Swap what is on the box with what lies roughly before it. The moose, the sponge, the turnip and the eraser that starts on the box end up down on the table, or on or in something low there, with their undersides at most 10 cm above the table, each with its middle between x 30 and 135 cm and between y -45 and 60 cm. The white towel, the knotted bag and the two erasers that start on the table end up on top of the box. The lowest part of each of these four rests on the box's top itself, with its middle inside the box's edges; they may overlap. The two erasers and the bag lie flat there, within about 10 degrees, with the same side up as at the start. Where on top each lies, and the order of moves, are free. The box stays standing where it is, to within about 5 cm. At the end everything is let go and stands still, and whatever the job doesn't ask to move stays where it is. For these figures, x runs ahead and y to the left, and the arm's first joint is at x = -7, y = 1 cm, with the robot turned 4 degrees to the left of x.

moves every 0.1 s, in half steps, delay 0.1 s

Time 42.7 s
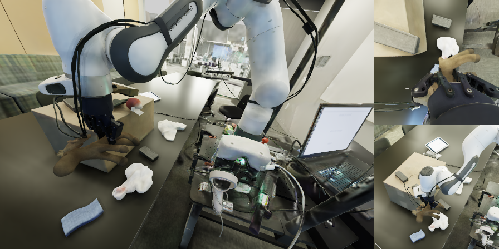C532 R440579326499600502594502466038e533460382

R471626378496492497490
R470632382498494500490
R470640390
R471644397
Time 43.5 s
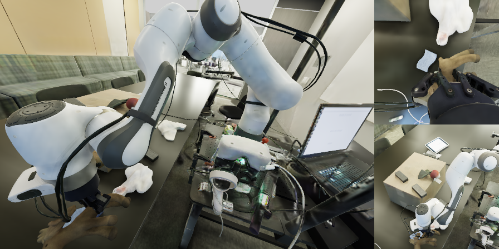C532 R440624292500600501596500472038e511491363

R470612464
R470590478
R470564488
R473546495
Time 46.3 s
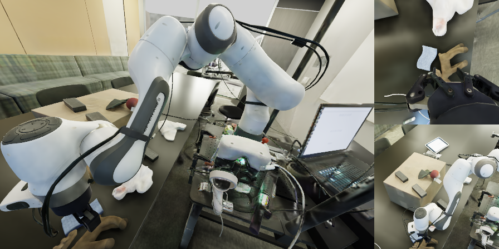C532 R437620291498600495585499447068e512490362

R611398654489578492500
R611422660489582494500
R609448664489584496500
R603466663491586496500
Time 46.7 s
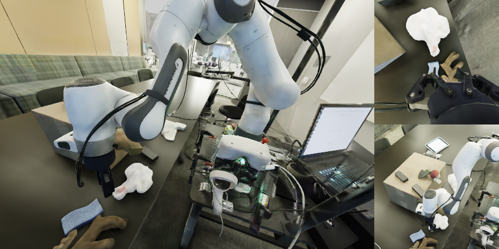C532 R446609313496599488557492418068e522471374

R591486662492586498500
R581496660492586500500
R571508657491586502500
R565516655493586505500
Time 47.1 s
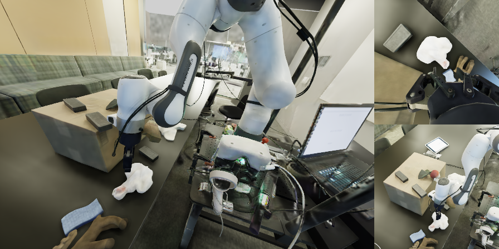C532 R454610335490598485522488403068e529463380

R558526654493584507500
R550532650493584507500
R543540647495580507500
R535546643495576505500
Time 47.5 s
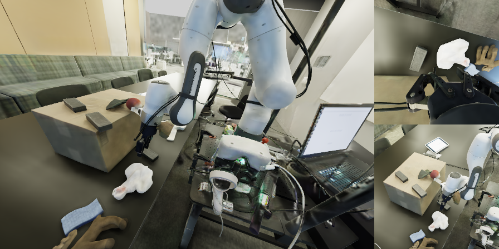C532 R461617363478597488475483405068e530462383

R528552630495566505500
R522556618495558503500
R516542574496538501500
R511526537498522500500
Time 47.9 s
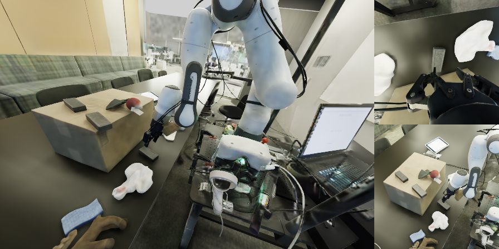C532 R464624383472596495449480416068e528466385

R504512509498510498500
R500504498498506498500
R499502496
R501502496
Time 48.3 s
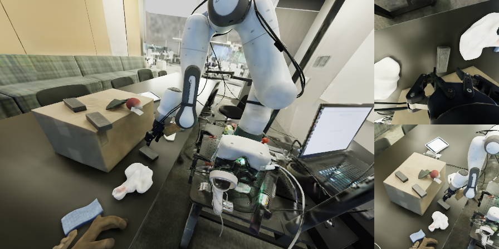C532 R465625385471596495446479418068e526468387

R501502494
R501502494
R503502496
R502502498
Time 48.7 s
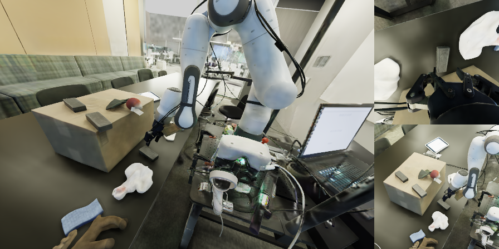C532 R465625384471596495445479419068e526468386

hold
hold
hold
hold
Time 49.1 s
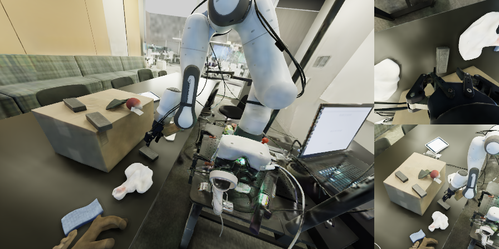C532 R465625384472596495445480419068e526468386

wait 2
R498530502
R492558500500502500500
R484586499
R472604497
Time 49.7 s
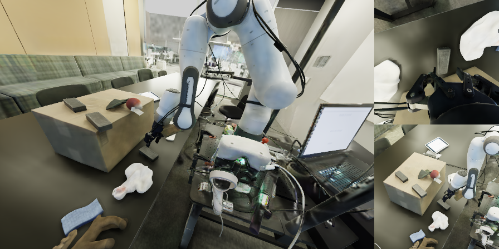C532 R465629384474596495443480420068e523472387

R468600496
R466592497503498505500
R471572502503496505500
R475556505505496507500
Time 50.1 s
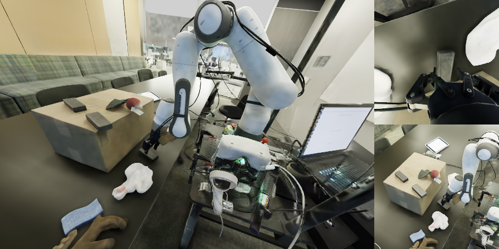C532 R462642382475597494442480421068e517482387

R480538508505496507500
R486528508505496505500
R488518508505496505460
R490514508505496505460
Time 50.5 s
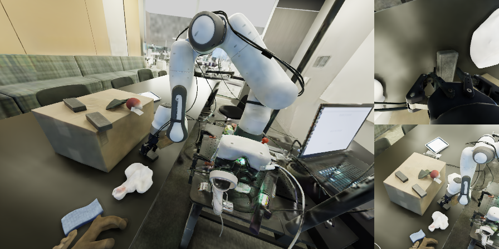C532 R460647382474596494442479421065e514487388

R493510507505496505460
R497508507505496505460
R497508507505496505460
R497508507505496505460
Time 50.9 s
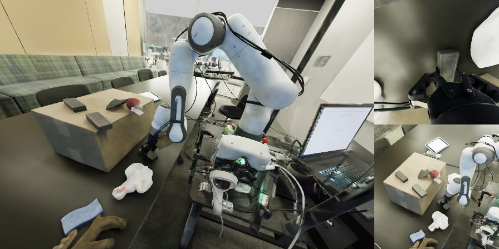C532 R460647382474596494442479421054e514488388

R498508508505496505490
R499508506506496503490
R501508506
R503508505
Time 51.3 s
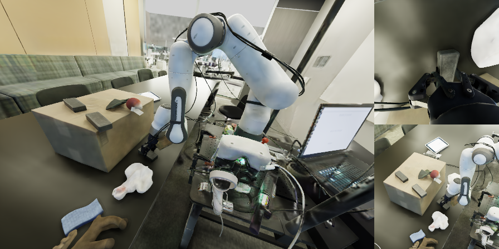C532 R459647383472596495443479420054e513488387

R503508505
R503508505
R503508505
R503508505
R505480505
R506452503
R512404488500504500490
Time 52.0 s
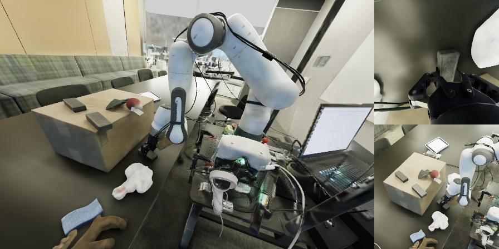C532 R459646383472596495444480420054e514486385

R521358474
R532320451498506498490
R543300435499508494490
R545292427498510491490
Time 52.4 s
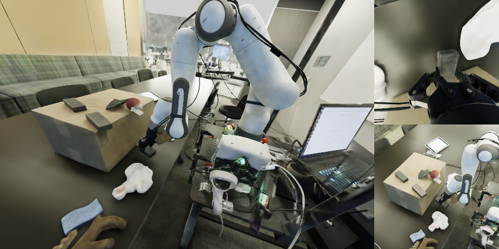C532 R456629379469595497444479420054e522474381

R543292425498512491490
R532296429497514493490
R522300437497514493490
R506308450499516494490
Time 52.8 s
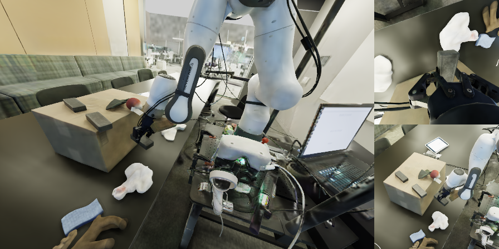C532 R455602368470595497441479422054e540454372

R489314461499516496490
R466324475499516496490
R441334487501514496490
R416350504501514496490
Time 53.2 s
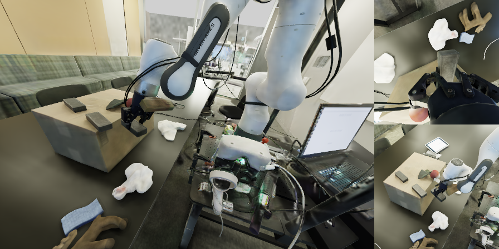C532 R448575360470595497436478426054e556444369

R397364519503516496490
R379386534503516494490
R365404543505516495490
R350428556505514495490
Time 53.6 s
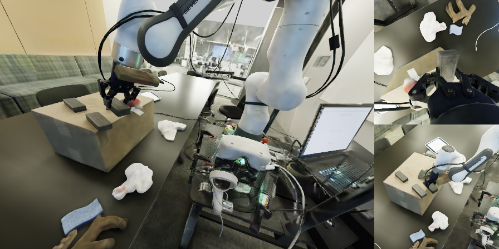C532 R432555362469595498433477430054e557444369

R340450567503514494490
R333474582503514493490
R331490591503514493490
R333510602501512494490
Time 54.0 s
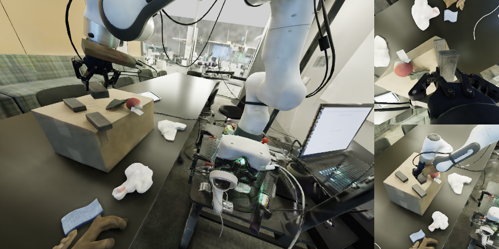C532 R410547372470595501429478434054e544451370

R336524609501510494490
R351546618501510496490
R361562626501508496490
R389586629501506496490
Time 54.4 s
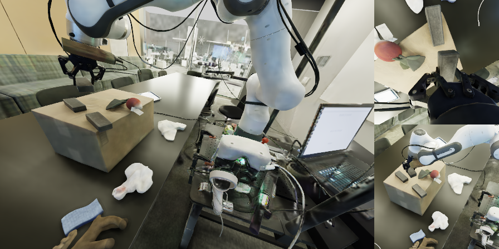C532 R391551385470595503426479437054e528464372

R409602631
R444604618
R472600601
R494578572
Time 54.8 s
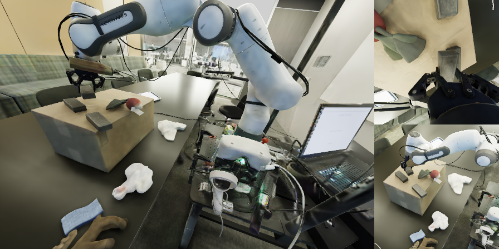C532 R380568403472596504424480438054e515482379

R504556552
R504536531
R504524519
R504516513
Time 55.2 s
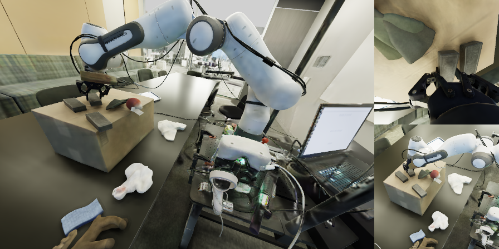C532 R380580409472596504424481438054e512489382

R504512511
R504508511
R504506511
R504502511
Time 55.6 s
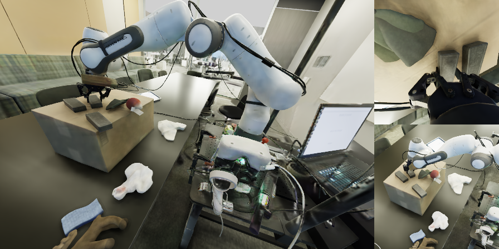C532 R380582409472596504424481438054e512490382

R506502511
R506500511
R506500511
R506500511
R506500511
R506500509
R507500507
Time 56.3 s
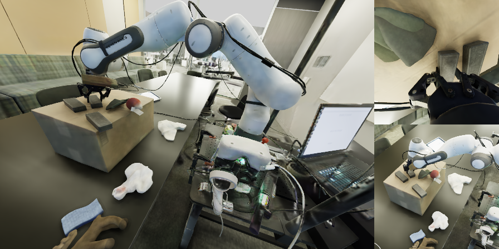C532 R380582410472596504424480438054e512490382

R506502503
R506500501
R506500499
R506500499
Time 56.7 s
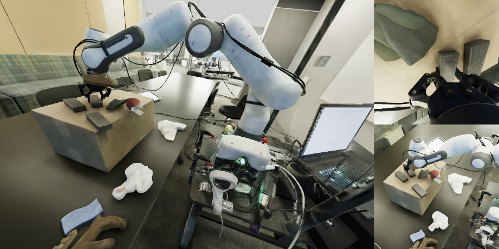C532 R380582411471596504424480438054e512490383

R506500499
R506500499
R506500499
R506500499
R504500499
R504500499
hold
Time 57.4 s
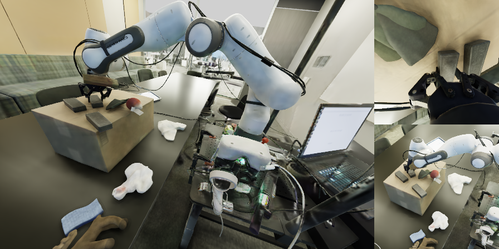C532 R380582411472596504424480438054e512489383

hold
hold
hold
hold
R500498500500500500518
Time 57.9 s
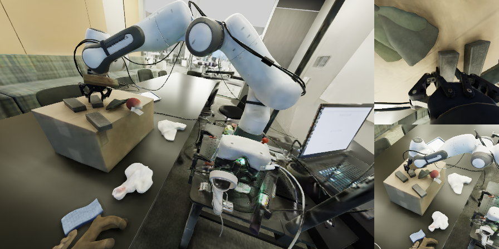C532 R381582411472596503424480438054e512489383

R500498500500500500518
R502494498500500500518
R504490501500500500512
R510460502500498498500
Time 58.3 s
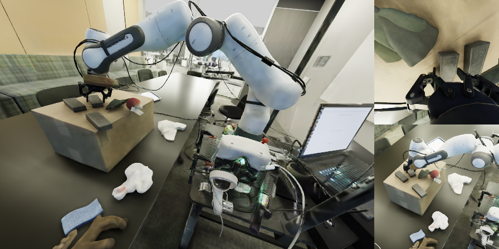C532 R381582410472596503424480438072e513488383

R518432501500494498500
R540394506501472486500
R559364510501450474500
R588362511503434464517
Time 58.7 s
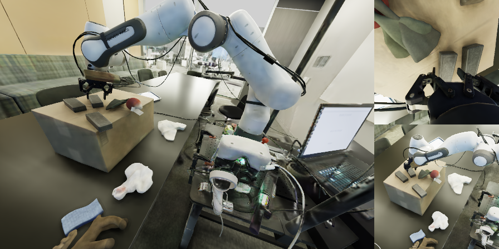C532 R386573410479598500430485430072e515483383

R602370512505426462517
R619404507508436469514
R629434499509448475500
R646466492507466485500
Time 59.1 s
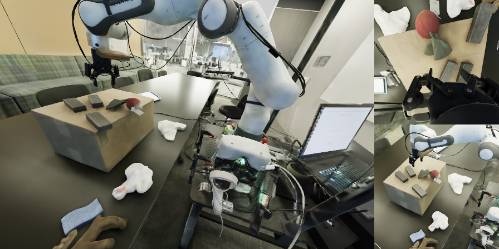C532 R403556411497600498456497410088e523472384

R662482485506482491500
R666492483505492497500
R662494485
R616492492505498505500
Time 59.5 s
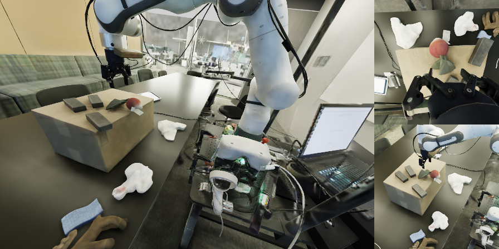C532 R424556408504600499464500407088e535459382

R567490501505500507500
R525488509504500509500
R499488514504502509500
R487488516504502509500
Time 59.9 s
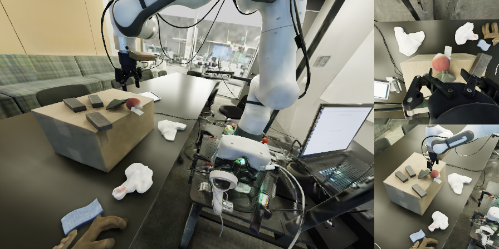C532 R435556405504600499464500407088e544451380

R480488519505502507500
R482488517503502505500
R487490514
R488492508
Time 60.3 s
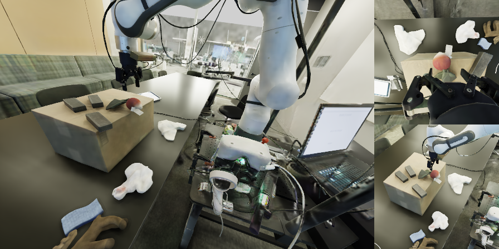C532 R434555407501600500464501407088e545450380

R491494504
R491496502
R494500501
R496502499
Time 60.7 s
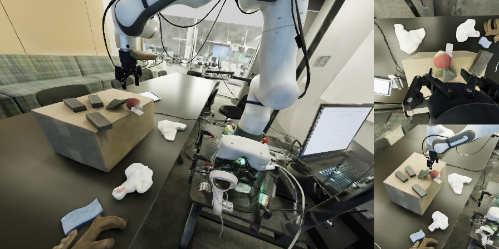C532 R433554408500600501464501407088e545450380

R498504500
R498506500
R498506500
R500504498
hold
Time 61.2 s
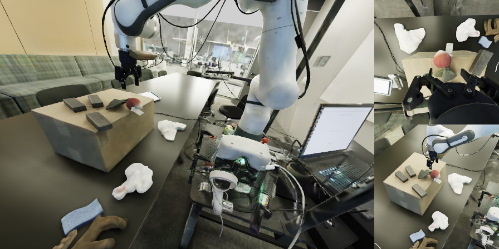C532 R433555408500600501464501407088e545451380

hold
hold
hold
hold
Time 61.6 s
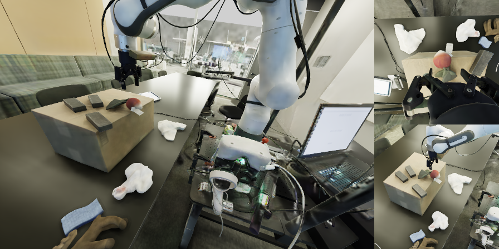C532 R433555408501600500464501407088e544451380

hold
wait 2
R504532503500496500500
R507564503500494500500
R506590503500494502500
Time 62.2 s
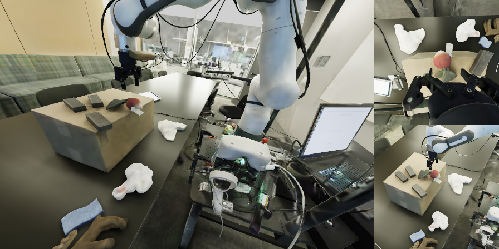C532 R433557408502600500464501407088e543452380

R504608503501494504500
R502600502501494504500
R502586502499494504500
R500562502499494504500
